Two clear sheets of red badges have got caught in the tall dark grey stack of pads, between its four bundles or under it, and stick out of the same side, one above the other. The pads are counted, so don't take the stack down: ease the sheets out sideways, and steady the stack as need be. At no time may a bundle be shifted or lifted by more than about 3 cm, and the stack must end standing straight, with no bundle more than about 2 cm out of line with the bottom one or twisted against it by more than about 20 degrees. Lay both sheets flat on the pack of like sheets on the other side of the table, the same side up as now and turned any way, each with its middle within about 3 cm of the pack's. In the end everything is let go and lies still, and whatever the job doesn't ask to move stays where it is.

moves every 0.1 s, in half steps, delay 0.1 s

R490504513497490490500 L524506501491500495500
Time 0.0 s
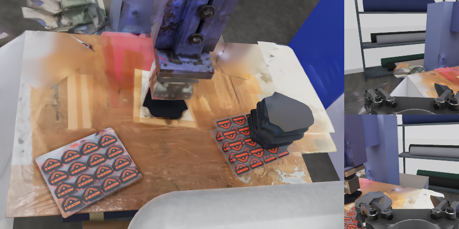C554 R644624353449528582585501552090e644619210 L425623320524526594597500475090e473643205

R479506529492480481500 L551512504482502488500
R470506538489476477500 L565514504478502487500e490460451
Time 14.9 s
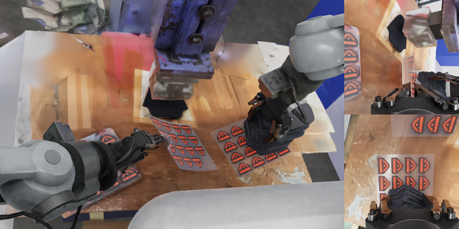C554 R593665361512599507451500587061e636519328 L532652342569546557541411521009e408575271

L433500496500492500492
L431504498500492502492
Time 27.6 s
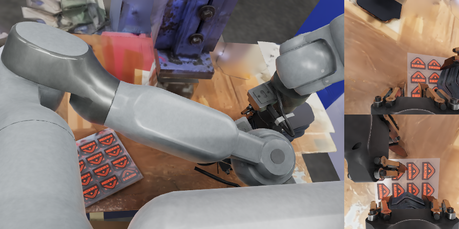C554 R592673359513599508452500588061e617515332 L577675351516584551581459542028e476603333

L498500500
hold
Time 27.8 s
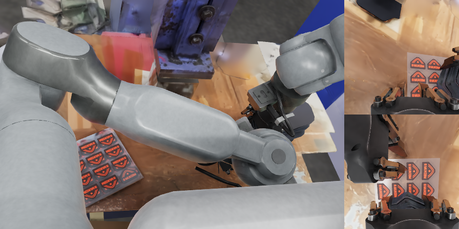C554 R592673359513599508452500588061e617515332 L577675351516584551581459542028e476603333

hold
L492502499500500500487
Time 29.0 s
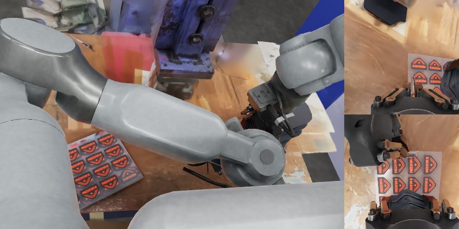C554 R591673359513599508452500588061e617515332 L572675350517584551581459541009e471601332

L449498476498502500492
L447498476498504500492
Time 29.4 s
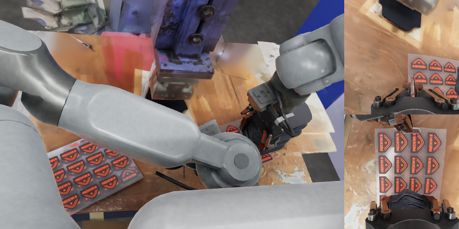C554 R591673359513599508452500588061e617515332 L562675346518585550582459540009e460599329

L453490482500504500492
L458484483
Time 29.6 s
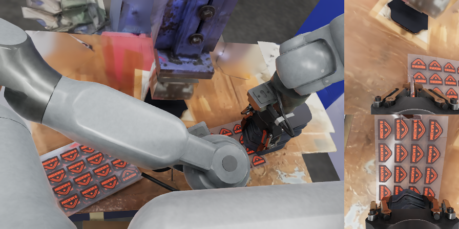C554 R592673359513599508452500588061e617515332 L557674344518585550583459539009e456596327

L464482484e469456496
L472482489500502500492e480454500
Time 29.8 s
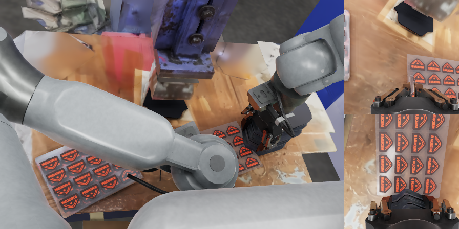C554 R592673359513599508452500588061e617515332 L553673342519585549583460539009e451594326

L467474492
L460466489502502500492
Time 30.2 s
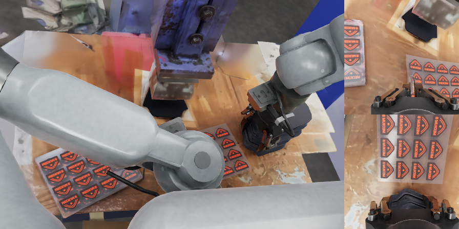C554 R592673359513599508452500588061e617515332 L546668340519585549584460537009e445587323

hold
hold
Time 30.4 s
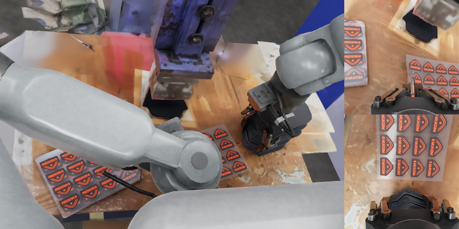C554 R592673359513599508452500588061e617515332 L545667340519585549584460537009e444587323

hold
L472492499505498491492
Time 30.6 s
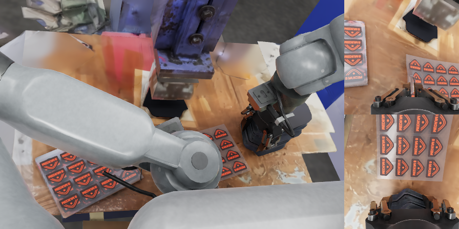C554 R592673359513599508452500588061e617515332 L545667340519585549584460537009e443587322

L443486499510496481492
L428488489509494479492
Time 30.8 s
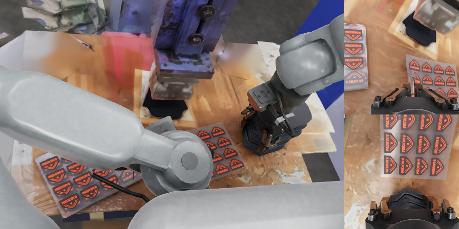C554 R592673359513599508452500588061e617515332 L542666341523582553581454536009e437586317

L432488486509494479492
L432488486511494478492
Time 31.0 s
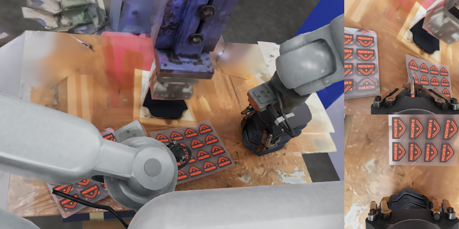C554 R592673359513599508452500588061e617515332 L535664340528577556576446536009e425586304

L430490489512492480492
L430490487510492481492e438460359
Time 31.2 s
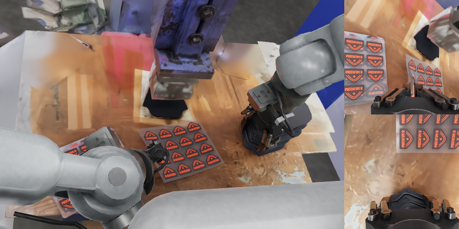C554 R592673359513599508452500588061e617515332 L528662340533572561571438534009e416585290

L430488491509494479492e452450353
L429488493509494479492
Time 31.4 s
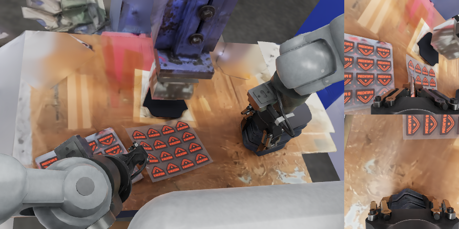C554 R592673359513599508452500588061e617515332 L521661339538566564565431532009e410581274

L425492493509490479492
L421494494511490478492
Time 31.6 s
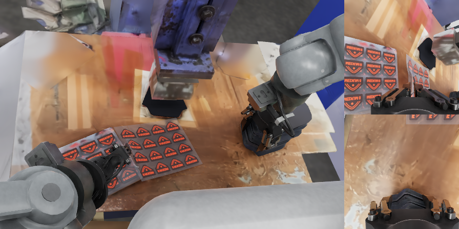C554 R592673359513599508452500588061e617515332 L515659338543560567558425531009e407578258

L424500491512492480492
L425510481505494491492
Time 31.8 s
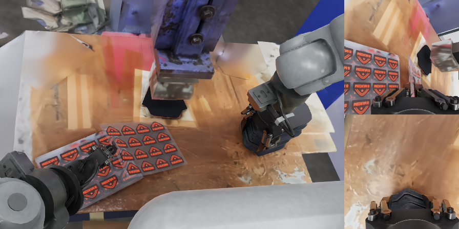C554 R592673359513599508452500588061e617515332 L508658337546553571550418528009e407575243

L426516471
L432512472e536502383
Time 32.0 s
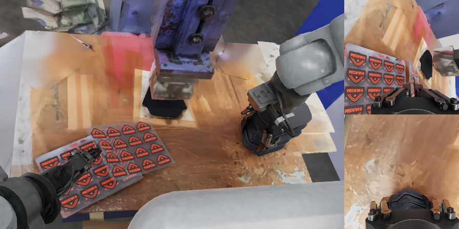C554 R592673359513599508452500588061e617515332 L501659334547551572548417528009e409573231

L436516470e541508390
L440516473
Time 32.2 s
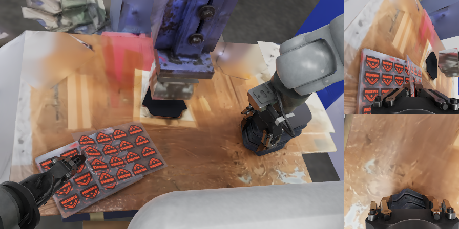C554 R592673359513599508452500588061e617515332 L495660331546552572548417528009e413573220

L444522471
L455524477
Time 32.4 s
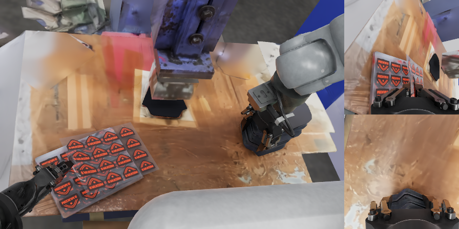C554 R592673359513599508452500588061e617515332 L489662328546551572548417528009e416573212

L466526482e518508470
L474524485e515512474
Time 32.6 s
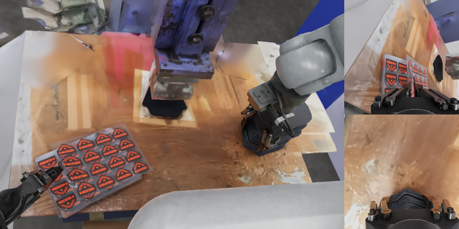C554 R592673359513599508452500588061e617515332 L485664325546551572548417528009e418573209

L479516493
L485514496
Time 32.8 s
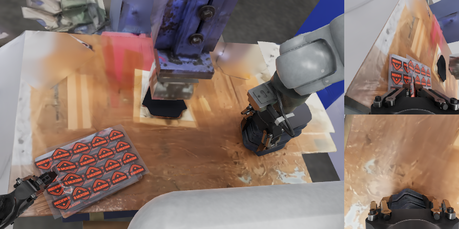C554 R592673359513599508452500588061e617515332 L483666324546551573548417528009e419574206

L489516495
L491516495
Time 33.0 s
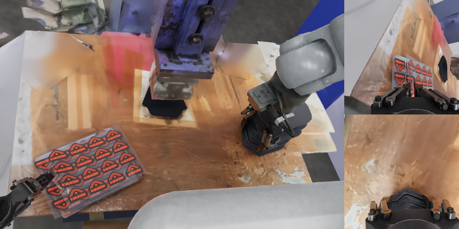C554 R592673359513599508452500588061e617515332 L482667323546551573548417529009e419574206

L492512497e503508496
L492510499e503508496
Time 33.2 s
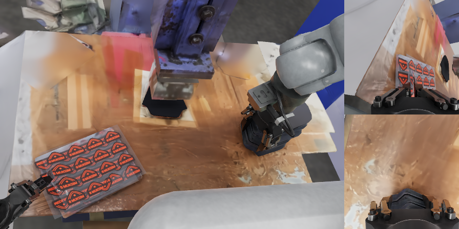C554 R592673359513599508452500588061e617515332 L482669323546551572548417529009e419574206

L492510499
L494510497
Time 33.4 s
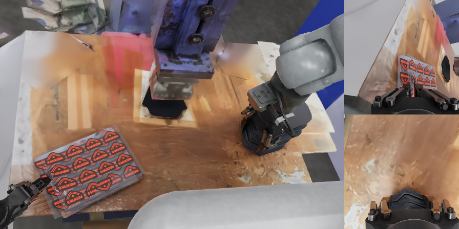C554 R592673359513599508452500588061e617515332 L481670323546551573548417529009e420575206

L494508499
L496506500
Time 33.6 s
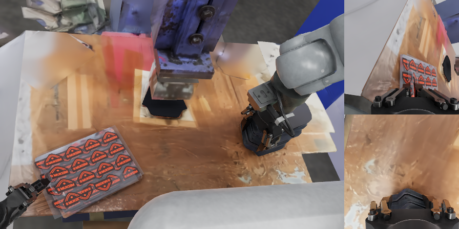C554 R592673359513599508452500588061e617515332 L481670322546552572548417529009e420575206

hold
hold
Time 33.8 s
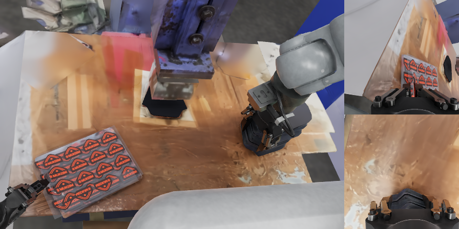C554 R592673359513599508452500588061e617515332 L480671322546552572548417529009e419575206

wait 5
R496496497 L498498500502498500514
R489490493 L498496498
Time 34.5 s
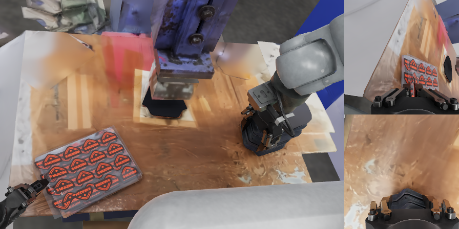C554 R592673359513599508452500588061e617515332 L480671322545551573548417528009e419575206

R485480492 L498494498500498500512
R485474492 L500492500500500498505
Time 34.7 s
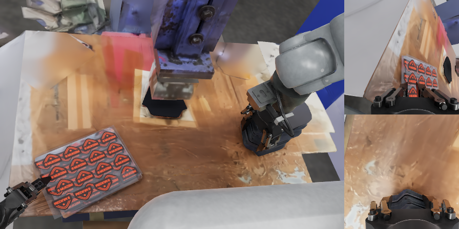C554 R591671359514599508452500588061e617515332 L480671322545551573548417528020e420575206

R489460495 L491490491
R494448497 L476490485
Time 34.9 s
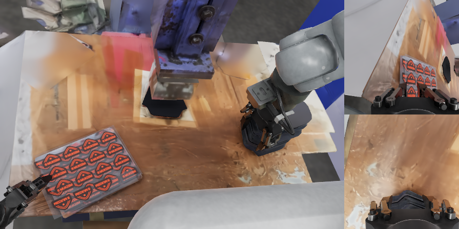C554 R590669358514599508452500588061e617512330 L480670322546551573548417528022e420574205

R492440501 L470486482
R494436501 L472480483e536496451
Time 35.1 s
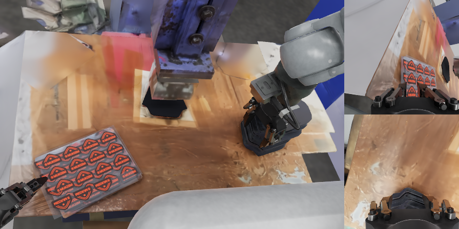C554 R589663357514599507452500588061e618509326 L477668320546551573547416528023e423574201

R494434503 L476466487e545498444
R494434503 L479450493
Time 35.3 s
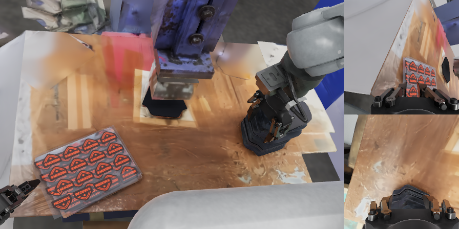C554 R589657357514599507452500588061e619505321 L475666318546551573547417529023e426573197

R494434503 L480440498502498502520
R496434500 L482438498500498502520
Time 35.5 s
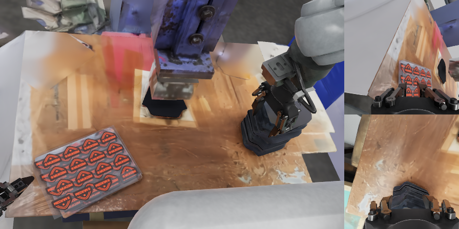C554 R589651357514599507452500588061e620502316 L472661318546551573547417528026e431572192

R494434503e530480450 L482436500500500500540
R494436503e533486454 L478438503502500500531e531492472
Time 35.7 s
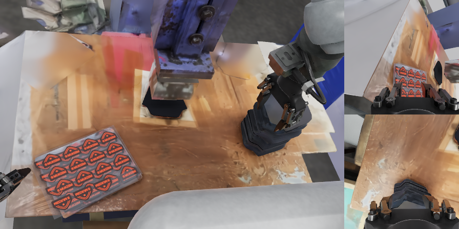C554 R589644357514599507452501588061e621499311 L471655318545551573547417529044e434570188

R493460505 L484464504502500502520e520498483
R495484505 L494488503500500502505
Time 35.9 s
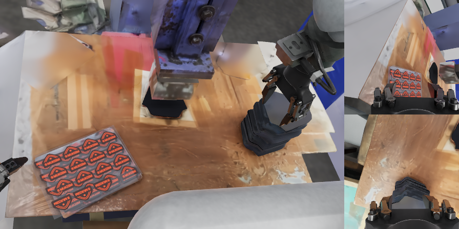C554 R589639357514599507452500588061e624498307 L469650318545551573547417528067e437569186

hold
hold
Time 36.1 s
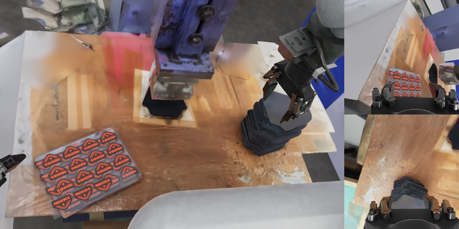C554 R589638358514599508452500588061e624498306 L468649318545551573548417528069e437569186

hold
hold
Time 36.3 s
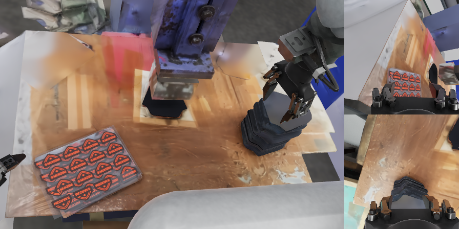C554 R589638358514599508452500588061e625498306 L468649318545551573548417528069e437569186

hold
hold
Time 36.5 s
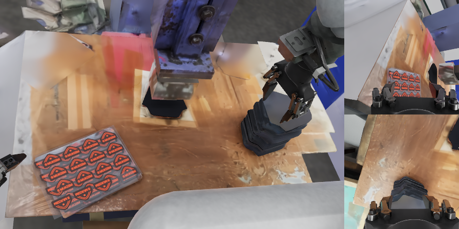C554 R589638358514599508452500588061e625498306 L468649318545551573548417528069e437569186

hold
hold
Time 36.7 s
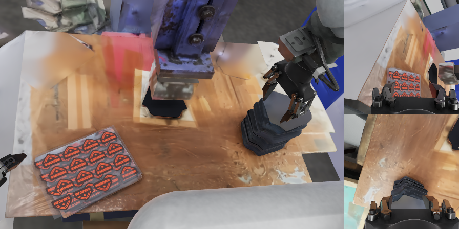C554 R588638358514599508452500588061e625498306 L468649318545551573548417528069e437569186

hold
hold
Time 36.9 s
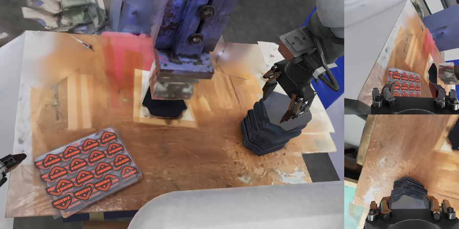C554 R588638358514599508452500588061e625498306 L468649318545551573548417528069e437569186

hold
hold
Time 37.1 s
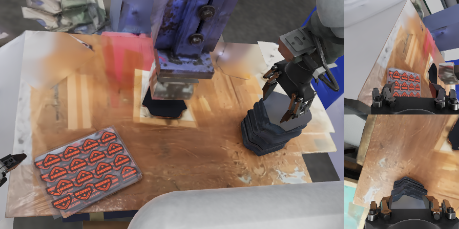C554 R588638358514599508452500588061e625498306 L468649318545551573548417528069e437569186

hold
hold
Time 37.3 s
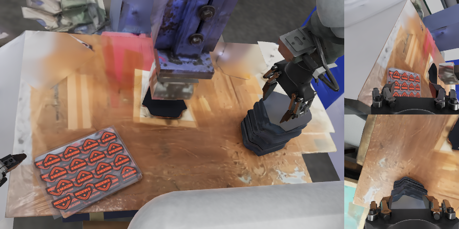C554 R588638358514599508452500588061e625498306 L468649318545551573548417528069e437569186

done
